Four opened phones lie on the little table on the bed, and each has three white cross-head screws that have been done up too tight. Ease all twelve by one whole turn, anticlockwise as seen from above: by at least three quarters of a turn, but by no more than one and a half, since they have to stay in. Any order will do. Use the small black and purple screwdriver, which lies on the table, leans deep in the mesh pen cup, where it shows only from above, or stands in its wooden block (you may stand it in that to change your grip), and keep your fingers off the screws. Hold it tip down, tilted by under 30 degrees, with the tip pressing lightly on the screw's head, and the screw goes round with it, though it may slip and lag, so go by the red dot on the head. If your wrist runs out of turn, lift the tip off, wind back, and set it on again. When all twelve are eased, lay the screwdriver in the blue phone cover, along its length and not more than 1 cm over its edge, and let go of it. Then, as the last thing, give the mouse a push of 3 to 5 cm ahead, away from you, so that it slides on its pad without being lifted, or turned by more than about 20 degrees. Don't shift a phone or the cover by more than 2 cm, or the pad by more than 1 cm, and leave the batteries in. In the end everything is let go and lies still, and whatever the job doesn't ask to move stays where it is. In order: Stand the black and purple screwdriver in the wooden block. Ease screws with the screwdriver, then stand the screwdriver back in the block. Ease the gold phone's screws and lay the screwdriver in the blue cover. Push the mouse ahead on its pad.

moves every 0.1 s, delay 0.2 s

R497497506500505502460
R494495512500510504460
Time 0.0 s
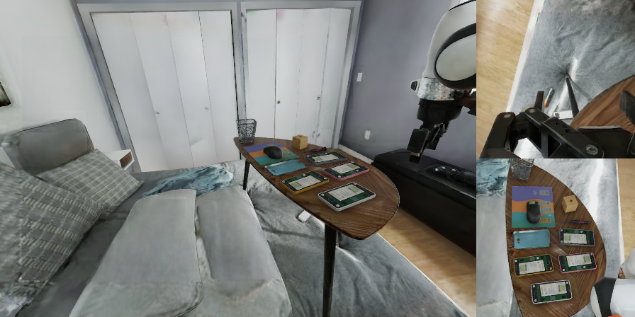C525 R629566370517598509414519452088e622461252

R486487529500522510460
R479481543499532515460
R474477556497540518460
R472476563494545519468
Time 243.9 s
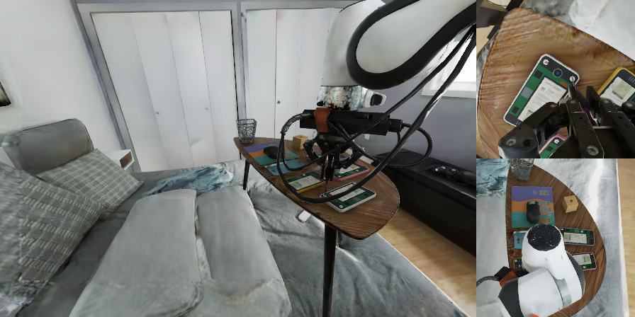C525 R556569354500600499410501544018e626457270

R502502500499461500490e498500501
R502502500499461500490e498500501
R502502500499460500490e498500501
R502502500499460500490e498500501
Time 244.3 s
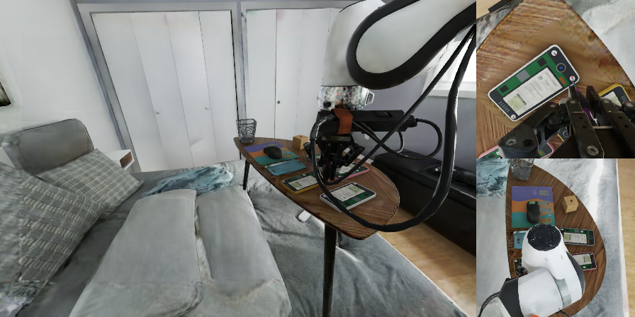C525 R556569354501600499400501508018e626457270

R502502500499460500490e498500501
R502502500499459500490e498500501
R502502500499459500490e499500501
R502502500499459500490e499500501
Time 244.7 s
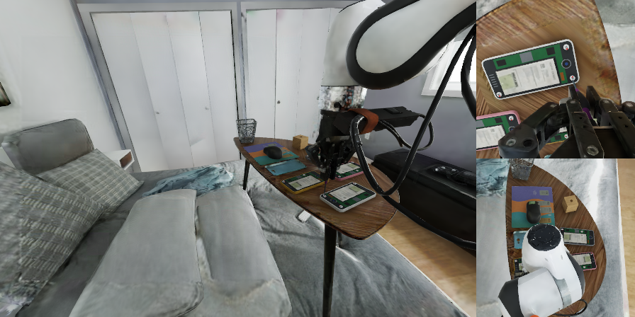C525 R556569354501600499405501470018e626457270

R502502500499459500490e499500501
R502502500499459500490e499500501
R502502500499459500490e499500501
R502502500499459500490e499500501
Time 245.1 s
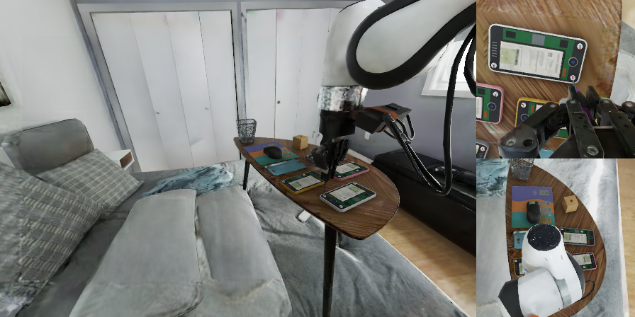C525 R556569354501600499424500435018e626457270

R502502500499459500490e499500501
R502502500499459500490e499500501
R502502500499459500490e499500501
R502502500499460500490e499500501
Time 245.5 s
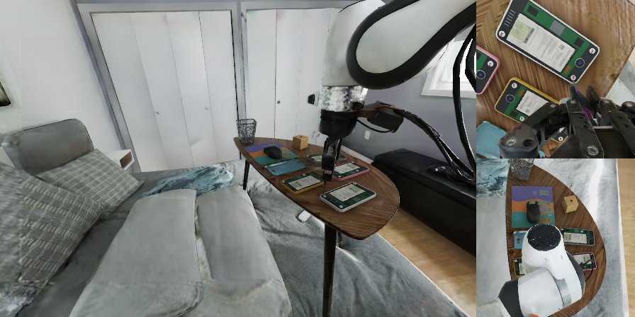C525 R556569355501600500455500411018e626457270

R502502500499460500490e499500501
R502502501499460500490e499500501
R502502501499460500490e499500501
R502502501499461500490e499500501
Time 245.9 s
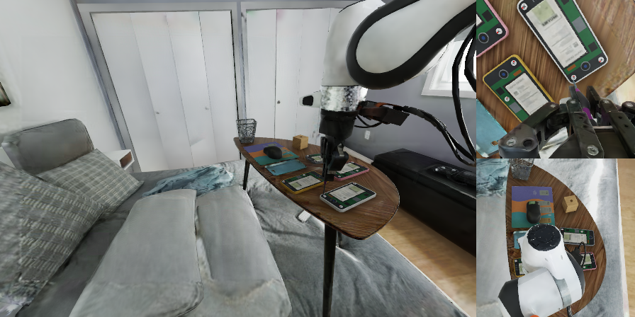C525 R556569355501600500493500400018e626457270

R502502500499462500490e499500501
R501502500499462500490e499500501
R501502500499462500490e499500501
R501502500499463500490e499500501
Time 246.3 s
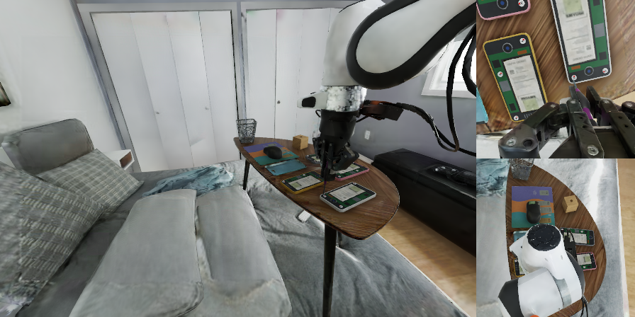C525 R556569355501600500530500404018e626457270

R501502500499463500490e499500501
R501502500499464500490e499500501
R501502500499465500490e499500501
R501502500499466500490e499500501
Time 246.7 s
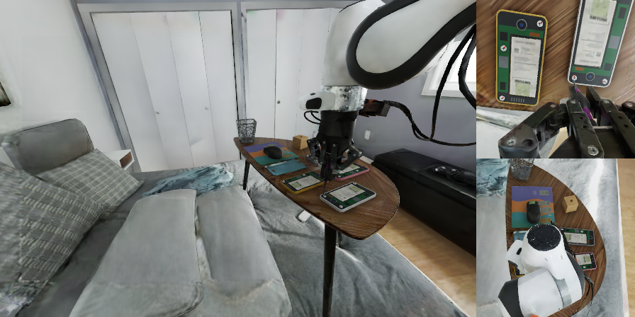C525 R556569355501600500561500421018e626457270

R501502500499466500490e499500501
R501502500499467500490e499500501
R501502500499468500490e499500501
R501502500499469500490e499500501
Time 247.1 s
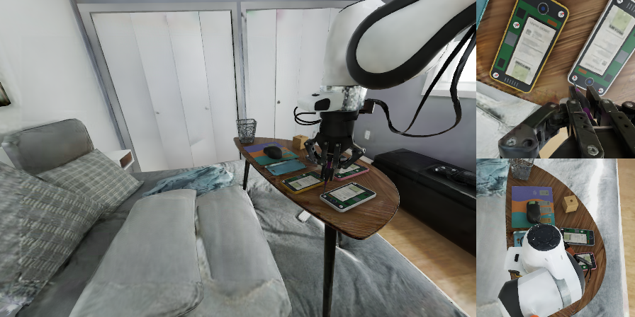C525 R556569355500600500583500445018e626457270

R501502500499470500490e499500501
R501502500499471500490e499500501
R501502500499471500490e499500501
R501502500499473500490e499500501
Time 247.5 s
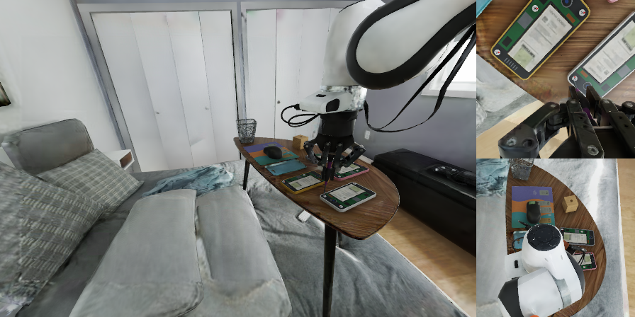C525 R556569355500600500596500471018e626457270

R501502500499474500490e499500501
R501502500499475500490e499500501
R501502500499476500490e499500501
R501502500499477500490e499500501
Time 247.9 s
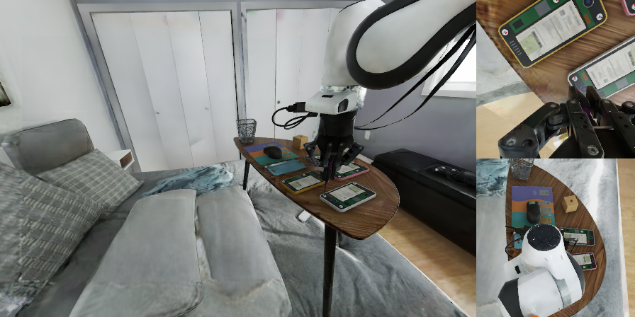C525 R556569355500600500600500495018e626457270

R501502500499479500490e499500501
R501502500499480500490e499500501
R501502500499482500490e499500501
R502502500499483500490e499500501
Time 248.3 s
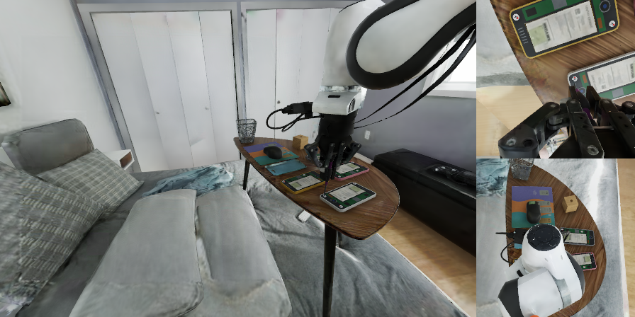C525 R556569355500600500599500515018e626457270

R502502500499485500490e499500501
R502502500499486500490e499500501
R502502500499487500490e499500501
R502502500499489500490e499500501
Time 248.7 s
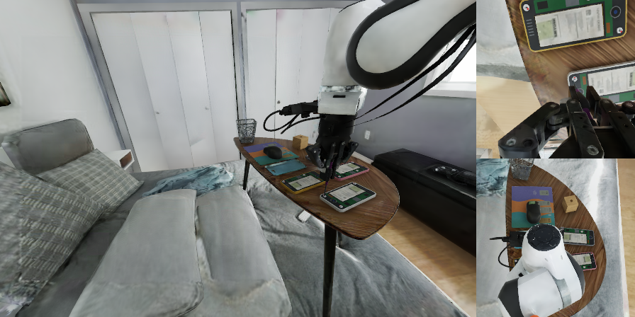C525 R556569355500600500596500529018e626457270

R502502500499491500490e499500501
R502502500499493500490e499500501
R502502500499494500490e499500501
R502502500499495500490e499500501
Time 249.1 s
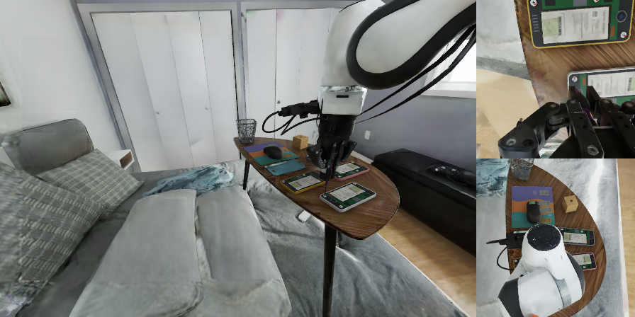C525 R556569355500600500593500536018e626457270

R502502500499496500490
R502502500499497500490
R502502500
R502502500
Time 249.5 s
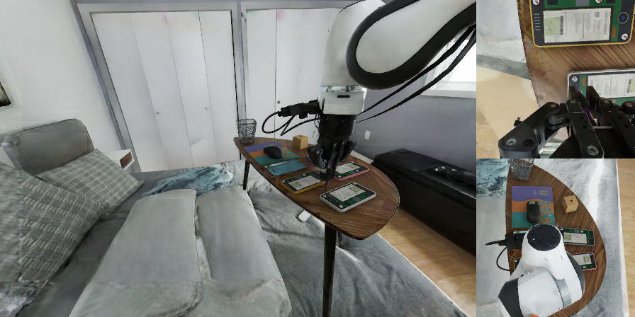C525 R556569355500600500593500538018e626457270

R502502500
R502502500
R502502500
R502502500
R502490500
R502478500
R502473500
R501469500e521504500
R503473504500522500490e516503498
R505478505500548501490
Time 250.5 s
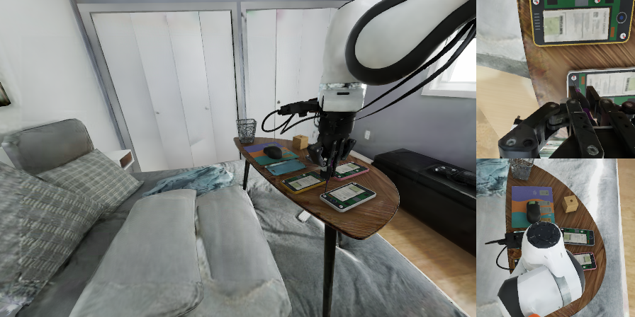C525 R556567355501600500592499538018e627457270

R506483507500567501490
R507486509500576501490
R506488509500581501490
R503489509500583501490
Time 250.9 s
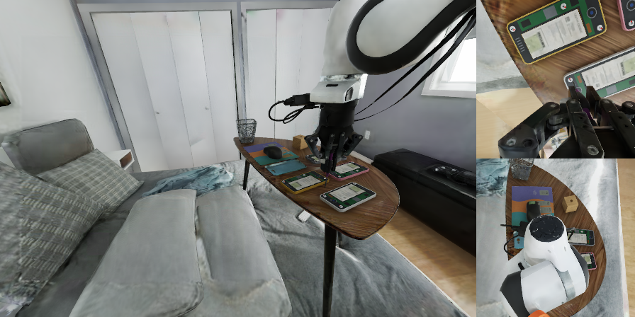C525 R558564358501600500599499484018e627457270

R502490510500583501490
R500490511500584502490
R500491512500584502490
R500491513501584502490
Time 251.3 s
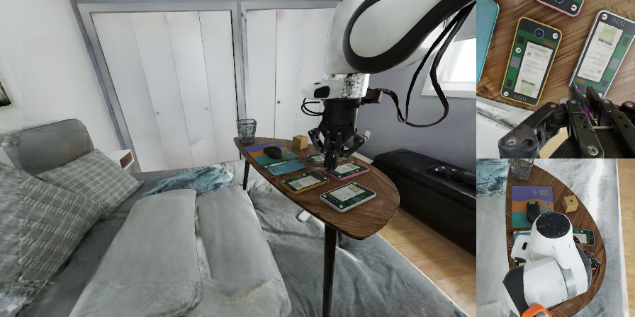C525 R560564361502600500553499415018e622457267

R500492514501584502490
R499492515501584502490
R499492515501584502490
R498492516502583502490
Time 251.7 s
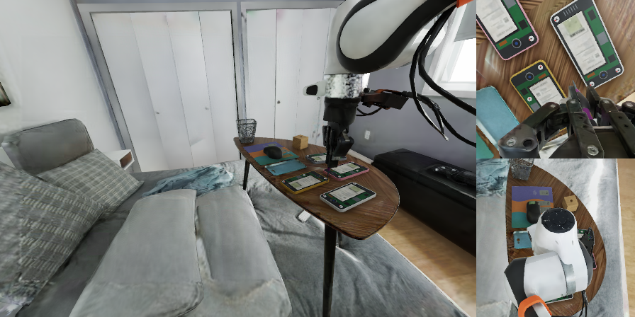C525 R562564364502600500469500405018e616457266

R498493516502583502490
R498493516502584502490
R499494516502584502490
R499494516502584502490
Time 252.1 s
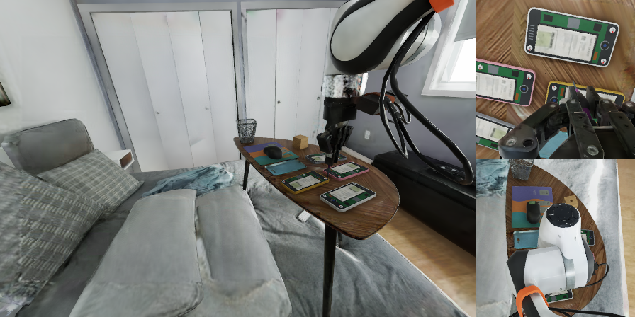C525 R564565368502600499408502461018e611457266

R499494516502584502490
R499494516502584502490
R499494516502584502490
R499495516502584502490
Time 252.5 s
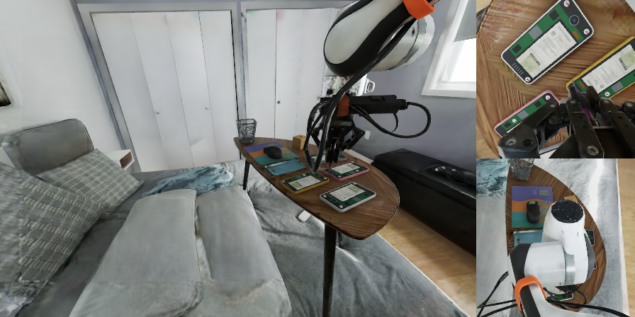C525 R565565371502600499411502545018e605458266

R499495516502584502490
R499496515502584502490
R498495512501559502490
R496493508501534502490e484504496
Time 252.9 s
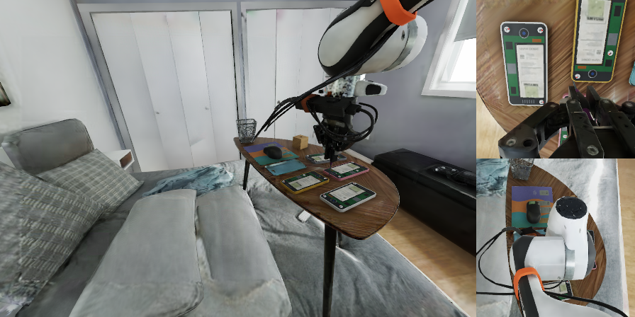C525 R567566375501600500476501597018e600459267

R495492504501516502490e488504495
R494492502501507501490
R495491501501504501490
R495491500
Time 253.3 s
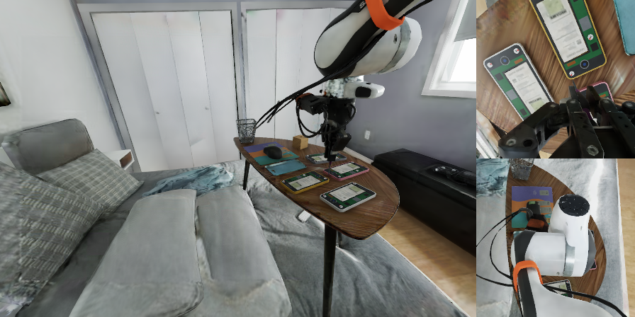C525 R567567377501600500504500600018e597459268

R497492500
R500494498
R501496497
R501498497
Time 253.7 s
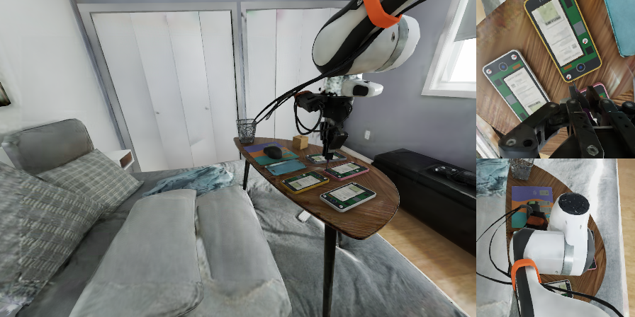C525 R565565378499600501506499600018e596459268

R501499498
hold
hold
hold
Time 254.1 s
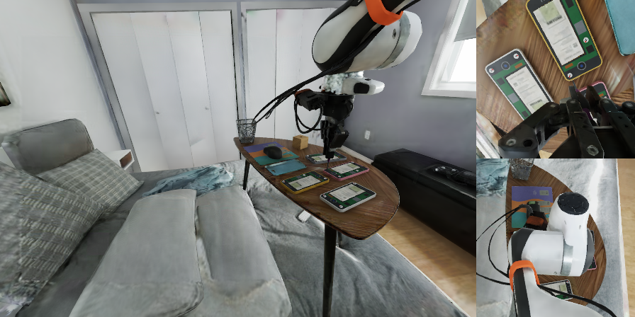C525 R566564377500600501507499600018e595460266

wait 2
Re502499502
R499499500500503501490e507498502
R499497501501507501490e513496503
R499495501501513502490e521494504
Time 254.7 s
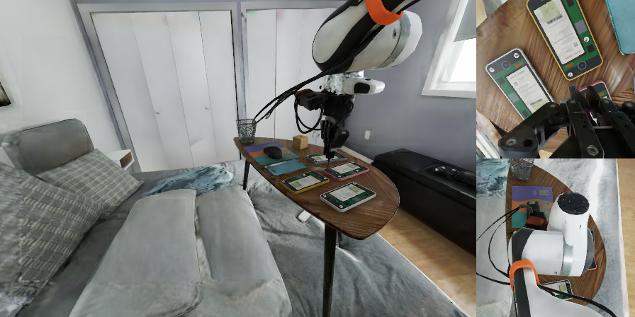C525 R566564377500600501507499600018e596460266

R498495500501518502490e529493507
R499498500500522501490e534492511
R499503501500524501490e536492516
R499509502500526500490e536492521
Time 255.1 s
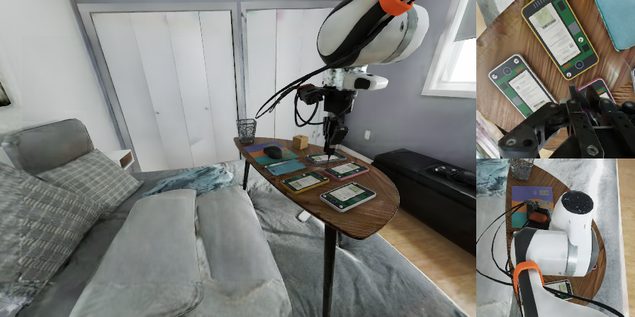C525 R566561377497600502521499598018e601459266

R499514503499527500490e535493525
R498518504500527499490e531495528
R497522505500526499490e527496529
R497523505500524498490e522497528
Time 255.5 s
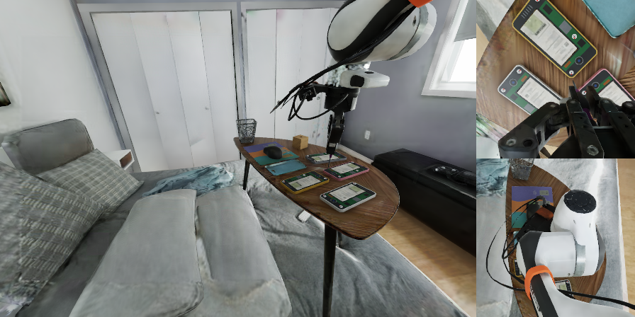C525 R566561376497600500545501589018e610457270

R497523504501521498490e517498525
R497520504501517498490e512499521
R497517504502512498490e508499516
R497512505502508499490e505500512
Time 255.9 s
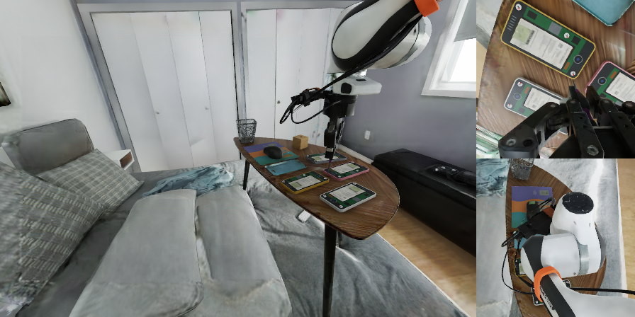C525 R566565376498600498563502577018e616456276

R497510505503505499490
R497508505503503499490
R497507505503501499490
R497507505503501499490
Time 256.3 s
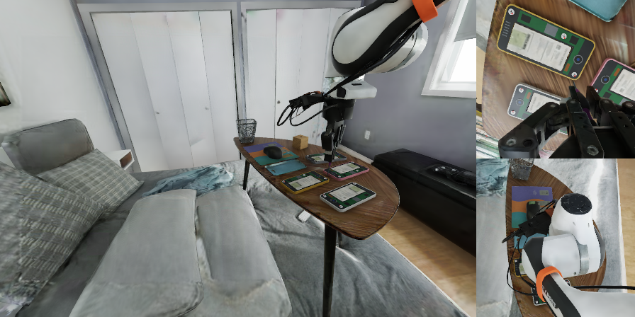C525 R566566376499600498568503573018e617456278

R497507505503501499490
R498507504
R498506502
R499503501
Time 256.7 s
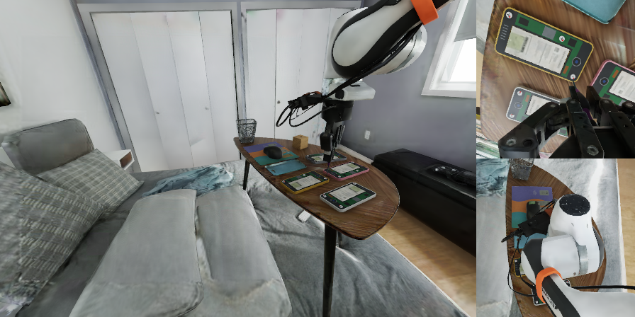C525 R566568377499600500568501573018e617456279

hold
hold
hold
hold
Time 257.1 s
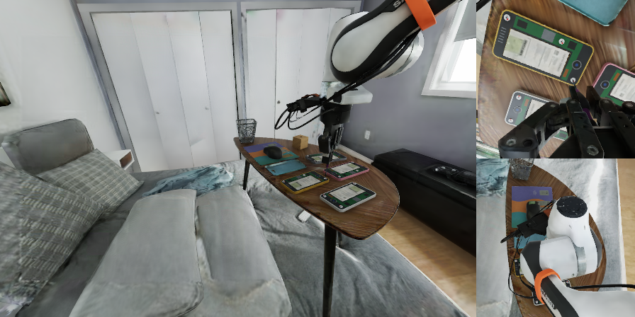C525 R566569377500600500569500573018e617456279

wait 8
R501500500e500500500
R501503499499500499490e499500501
R501505498e498500503
R501505498e498500503
R501505498
R501505498
R501505498
R501504499
R501503499
R500502500
hold
hold
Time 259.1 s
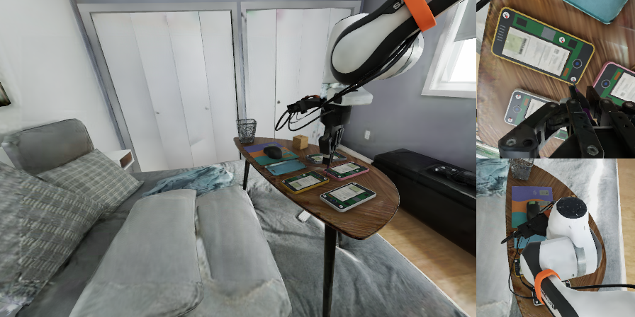C525 R566569377500600500568500573018e617456280

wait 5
Re499500502
R500501500499499500490e499500502
R500501500499497500490e499500502
R500501500499496500490e499500502
R500501500499493500490e499500502
R500501500499491500490e499500502
R500501500499489500490e499500502
R500501500499487500490e499500502
R500501500499486500490e499500502
R500501500499484500490e499500502
